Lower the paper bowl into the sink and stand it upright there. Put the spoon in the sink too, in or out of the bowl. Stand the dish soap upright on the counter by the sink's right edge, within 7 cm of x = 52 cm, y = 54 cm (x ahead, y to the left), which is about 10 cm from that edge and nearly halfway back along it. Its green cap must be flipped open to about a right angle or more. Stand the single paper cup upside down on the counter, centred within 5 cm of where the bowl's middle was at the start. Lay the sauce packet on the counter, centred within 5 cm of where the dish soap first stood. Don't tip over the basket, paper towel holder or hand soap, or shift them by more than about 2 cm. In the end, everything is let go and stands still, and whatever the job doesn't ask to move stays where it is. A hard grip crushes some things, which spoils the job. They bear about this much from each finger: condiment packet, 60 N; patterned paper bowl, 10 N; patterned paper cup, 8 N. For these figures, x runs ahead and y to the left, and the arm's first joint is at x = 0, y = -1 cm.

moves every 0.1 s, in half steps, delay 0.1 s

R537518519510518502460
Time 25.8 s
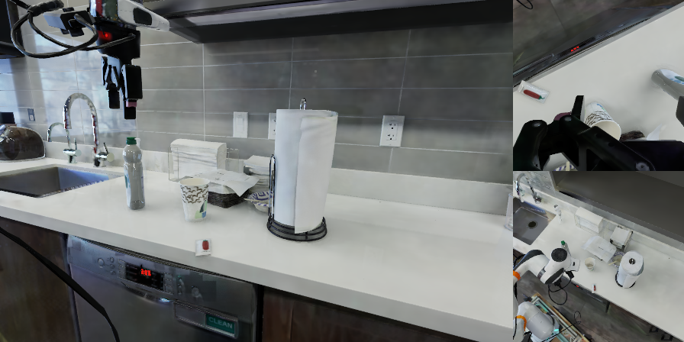C513 R430504390487598518430478568089e380441273

R571536539519536505460
R602554555527552508460
R615564560530560513460
R621566563530564513460
R621564563530564513467
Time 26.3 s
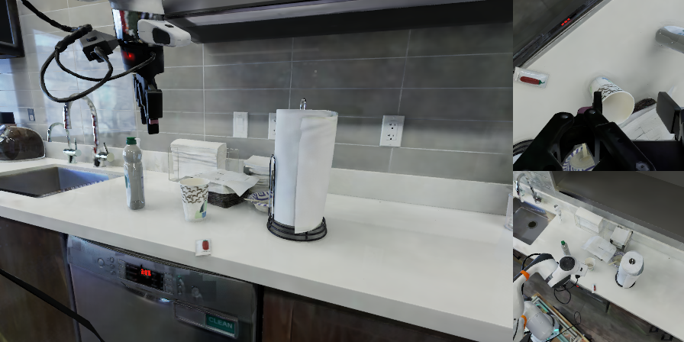C513 R444511397491594534448467579053e382439277

R620562565530564513476
R620562565532564514486
R623562564532566514495
R623564564530566513500
R620566565530564513500
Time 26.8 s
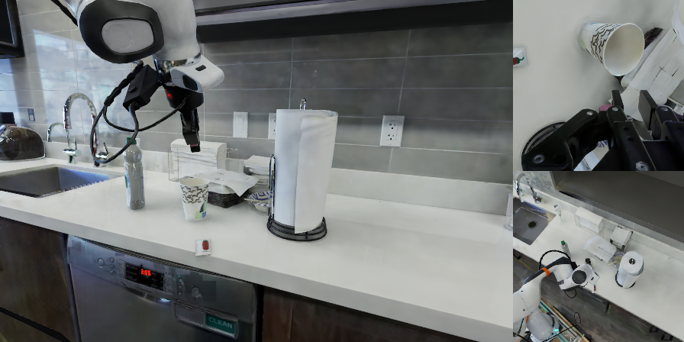C513 R467522409503584554484447583024e391433290

R618568567528560511500
R614572566525554508500
R611572563519548507500
R587556551512532503500
R585560549508528500500
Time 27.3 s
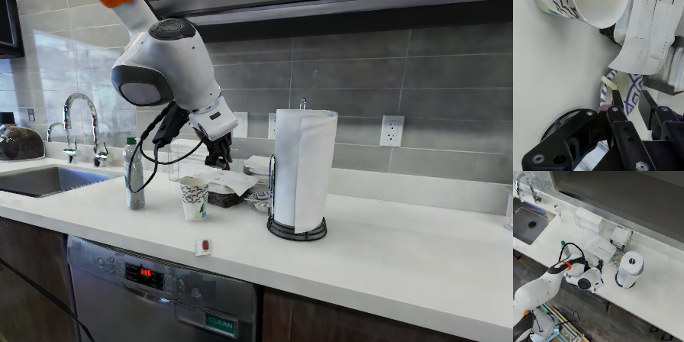C513 R484535418518574565518433572024e407430307

R585564549509526498500
R583580548507526497500
R583594548503522497500
R571596546499516496500
R564590544499512496500
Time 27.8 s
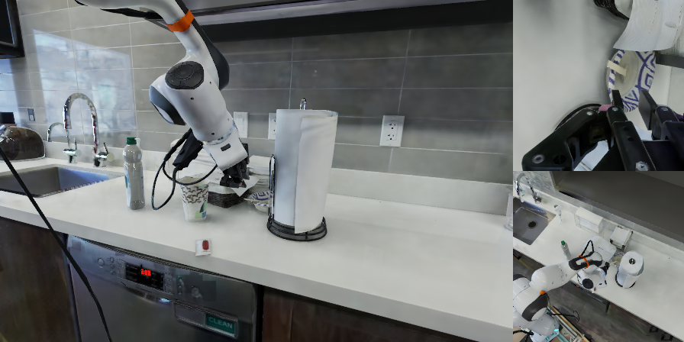C513 R496548424528572564530430565024e415433328

R553570537501508496500
R544550531501506496500
R534526522503504497500
R525506516
R518496512
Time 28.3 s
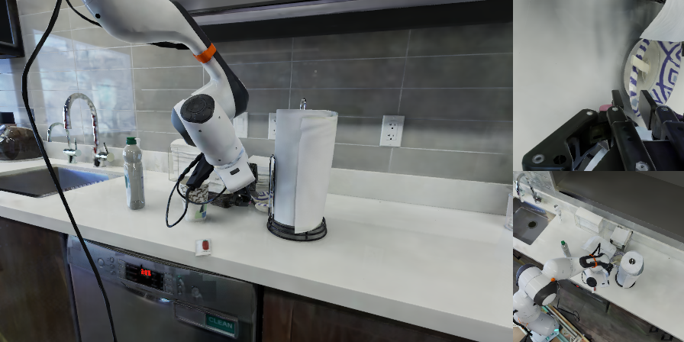C513 R502561428531573561533431565024e419439343

R514490509
R510490509
R511492507
R507494506
R505498503
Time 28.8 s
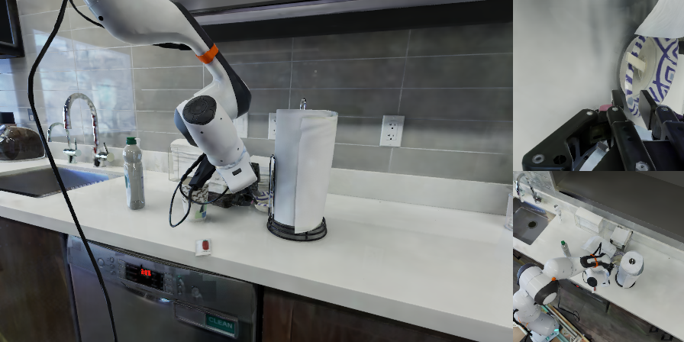C513 R503561429532571562533430563024e420439344

hold
hold
hold
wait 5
R508514518500498500500
R519528540500496500500
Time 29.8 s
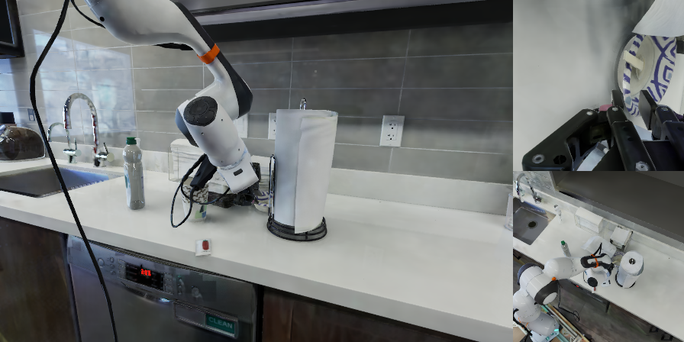C513 R504561430532571563532429563024e420440345

R527542552
R534554557498496500500
R531556550
R530554546
R526548539
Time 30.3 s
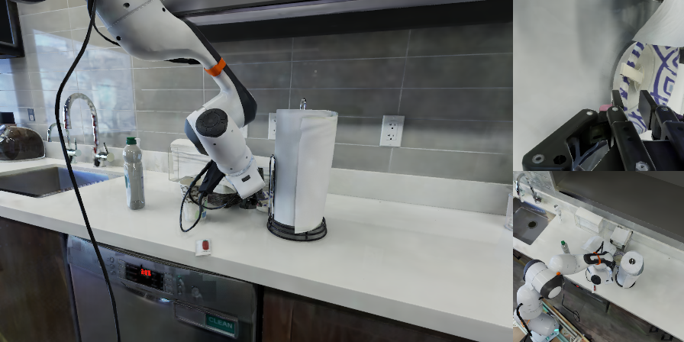C513 R507566438530570564529429564024e422445353

R524542537
R519528525499502504490
R513516515501502504490
R507508506501502504493
R504502501
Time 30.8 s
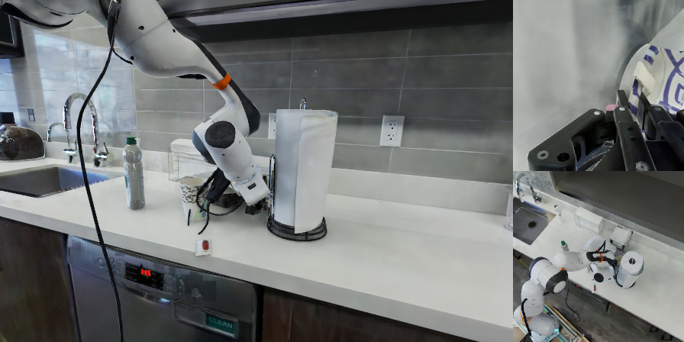C513 R510572443531571564528429565013e424451360

hold
hold
hold
R496502501
R496502501
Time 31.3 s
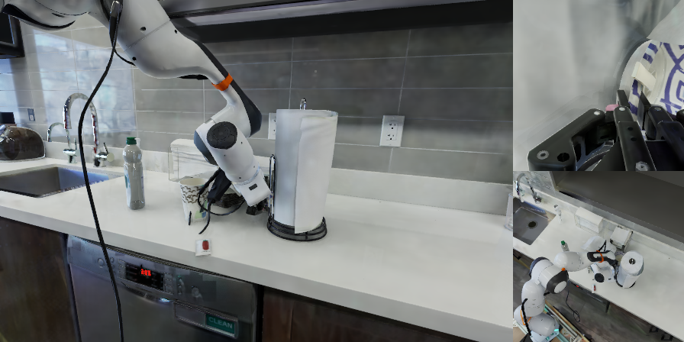C513 R511573443530571564530429564014e425451360

hold
R500502502
R501504504
R501504502507500496500
R501504502516500492500
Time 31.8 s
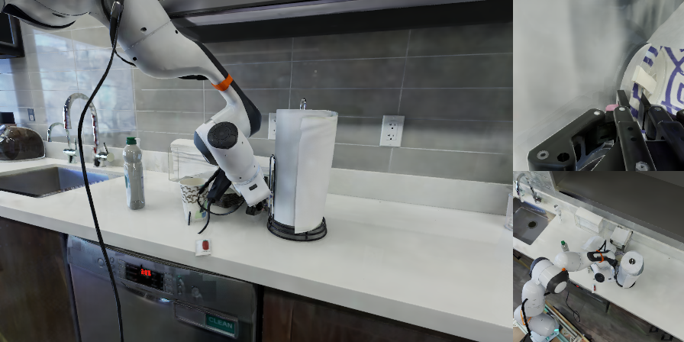C513 R510573444530571564530429564014e425451360

R503506497524502487500
R507506489526502484500
R513496489518504486500
R517486496509506488500
R523474507504512491500
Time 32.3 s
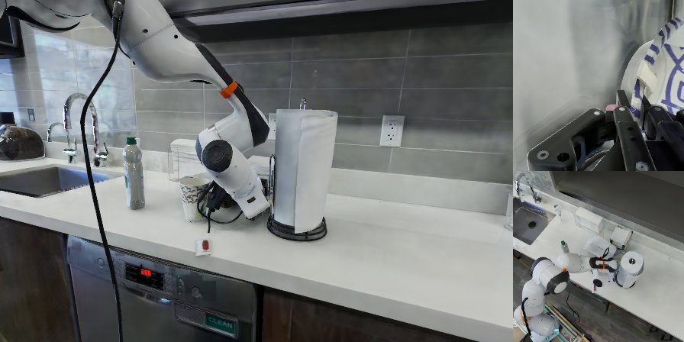C513 R511573445533560573528420553014e426451360

R529468517502518492500
R529450515500518492500
R527438508497516493500
R516418502496512493500
R505400495497510495500
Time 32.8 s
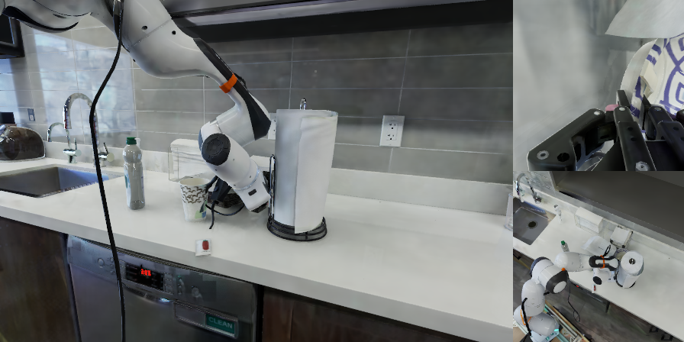C513 R515567448539558572529418549014e424451360

R486382489499506498500
R471370483
R470402481
R470440481
R472478479
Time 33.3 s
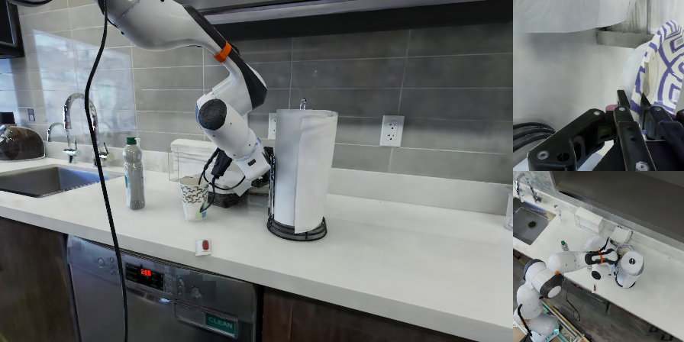C513 R516548449542556571529417548014e421444353

R478502480495502503500
R480510481493502503500
R481506483494502501500
R484502488
R492496492
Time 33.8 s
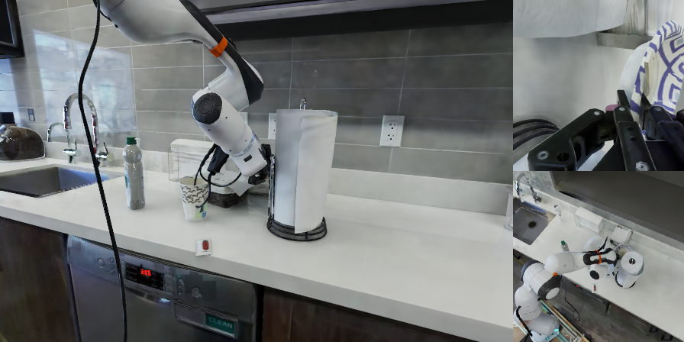C513 R513547447542558570530418549014e420443350

R497492493
R503492495
R505494495
R504498499
hold
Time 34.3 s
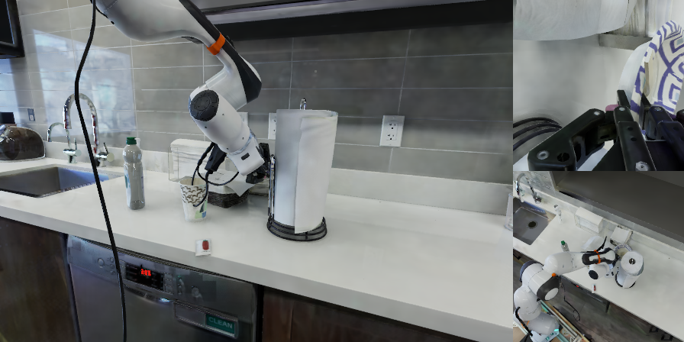C513 R512546446542558569530419550014e420442349

hold
hold
hold
hold
hold
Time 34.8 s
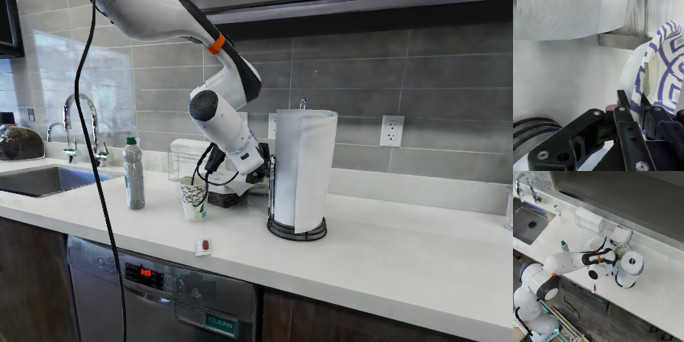C513 R512546446543558569530418550014e419442349

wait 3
R470470503500490500500
R439438504500480500500
R404408504500470500500
R379388500501466504500
R361380496503466505500
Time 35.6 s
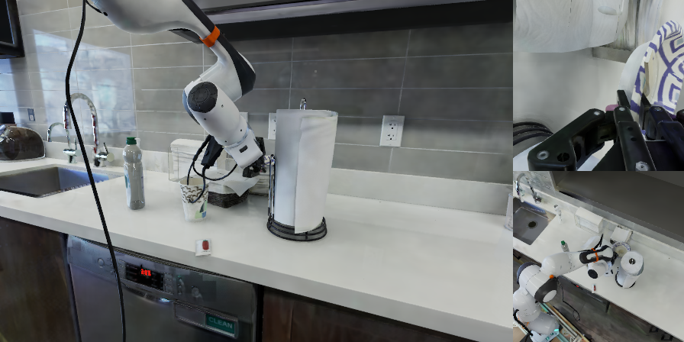C513 R507540448537558573524418553014e418439344

R351382494503466505500
R341390495501468504500
R336398498499468504500
R329408503499468504500
R325412508499470504500
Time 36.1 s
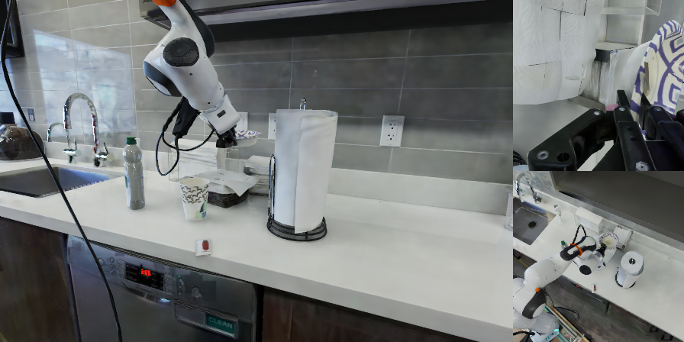C513 R481520452520557579513418556014e411431325

R326424517500472502500
R326432523500474502500
R329448536500474502500
R333460547498476501500
R338476561498476500500
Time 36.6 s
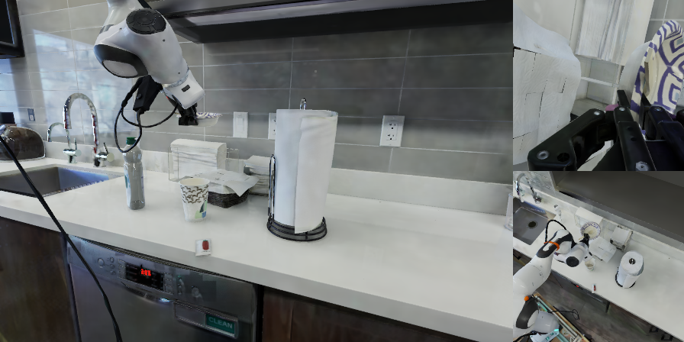C513 R449507458504557582503418557014e406429313

R341486574498478500500
R344494587498478500500
R349496600498480500500
R353502611496480499500
R351506617496480499500
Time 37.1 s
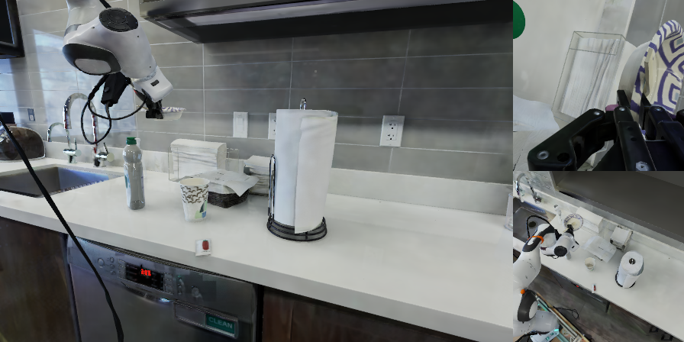C513 R418504470489557582493418556014e403430317

R351512617498482500500
R349516617498484500500
R350526613500484500500
R349534610500486500500
R348546606500488500500
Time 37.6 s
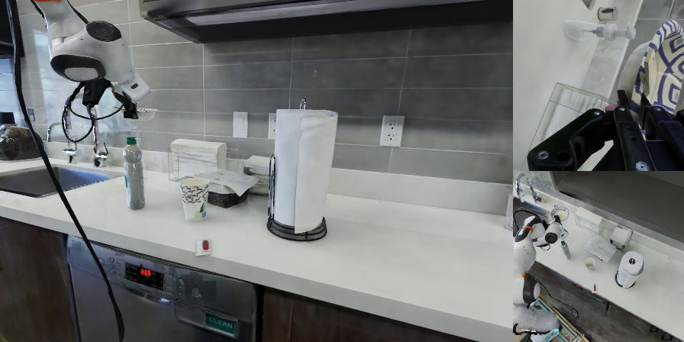C513 R389506486478558579484418555014e399433333

R348556604500490500500
R347568602500492502500
R348576598500494502500
R348582596501496502500
R347586593501496502500
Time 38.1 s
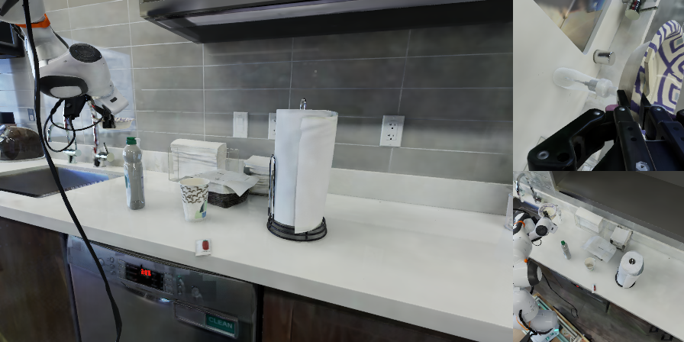C513 R360516499472559576478419555014e392441350

R349590592501496502500
R353592591
R365600585501500502500
R374606581
R388616574
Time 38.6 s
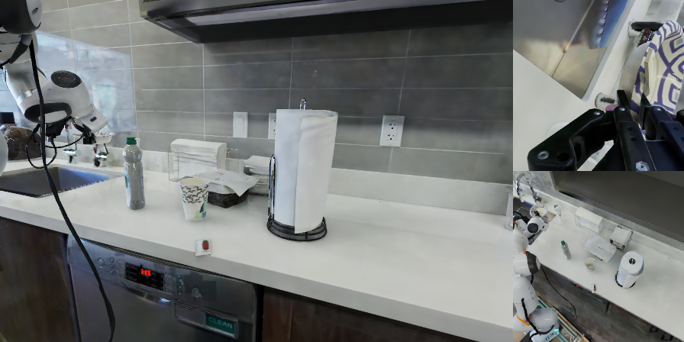C513 R333533510468560574476420555014e379457366

R399622571
R411630563503506503500
R421634557503506503500
R431630550501508502500
R436626545500508500500
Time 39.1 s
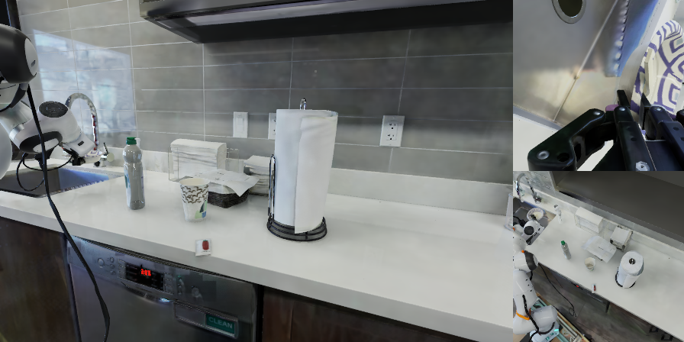C513 R316556516469561573476421556014e366478374

R444616536498508500500
R445610526494506501500
R451604517492504500500
R460600511488504499500
R470596507486504499500
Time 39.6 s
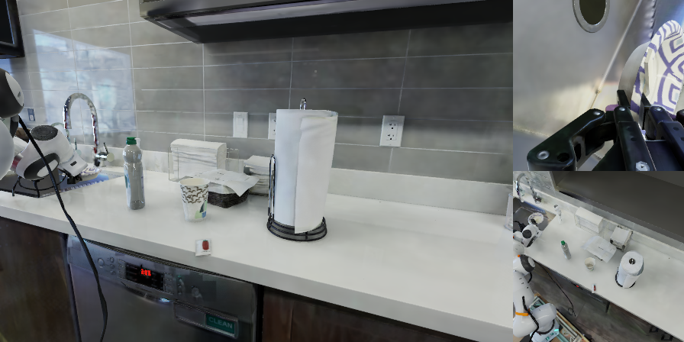C513 R309576519474564573477423559014e355498375

R475592502484506496500
R480584499482504496500
R484578496481504495500
R489570493479502495500
R496564493477502495500
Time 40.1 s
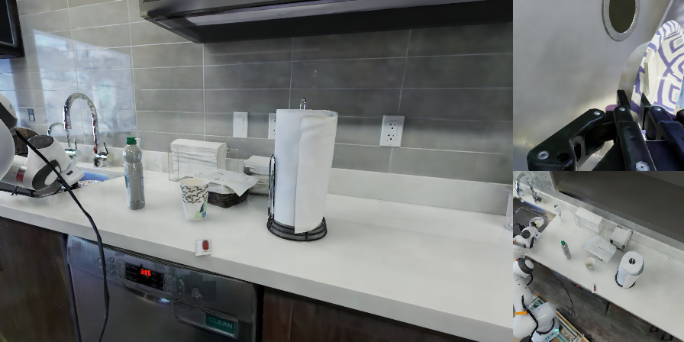C513 R305589518477570567476429566014e352510374

R498560489475502494500
R501558486473502494500
R502558482473504494500
R505558481473504492500
R509560479471504491500
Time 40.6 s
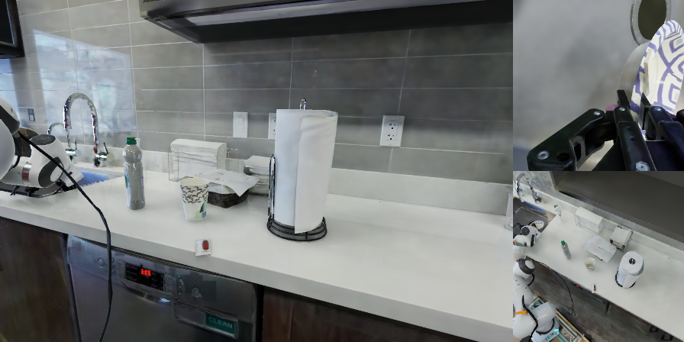C513 R304596516480580557473439575014e353513375

R511560478471504491500
R513556480473504492500
R512552482477504493500
R511546486481504493500
R513542489485506494500
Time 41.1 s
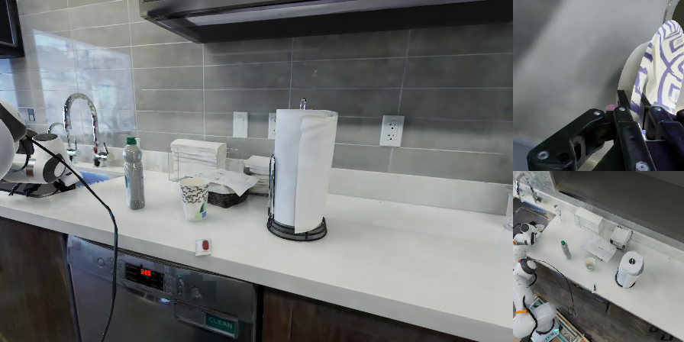C513 R304602512483588545470452582014e356517376

R512534493489506495500
R514530495493506496500
R513526497493506496500
R513524497495506497500
R515522497495506497500
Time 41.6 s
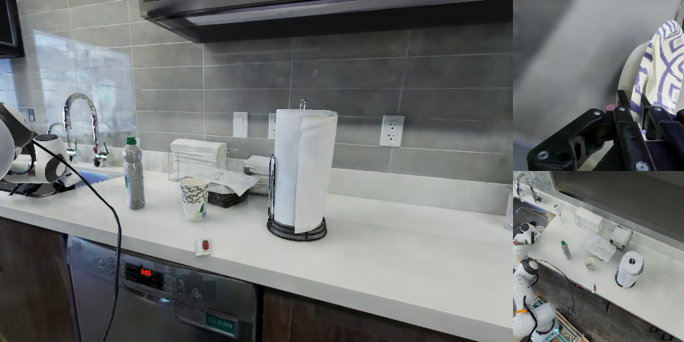C513 R304604511484589542470455584014e358520377

R515522497495506497500
R513520497495504497500
R509514498
R502506500
R498502500
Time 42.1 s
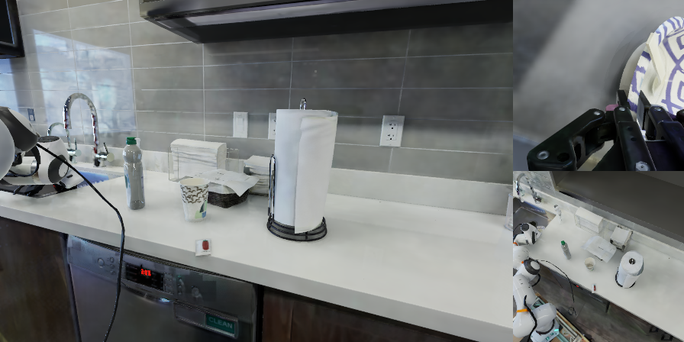C513 R306607511487590540471457586014e359522378

R496498499
R498498500
R499498498
hold
hold
R500500498500500500527
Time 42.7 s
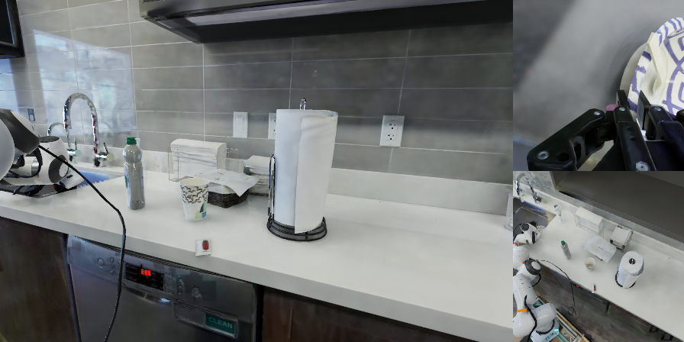C513 R305607511486590540471457586014e360523378

R500500498500500500527
R502500499500500500524
R500500498500500500515
R500500498500500500506
hold
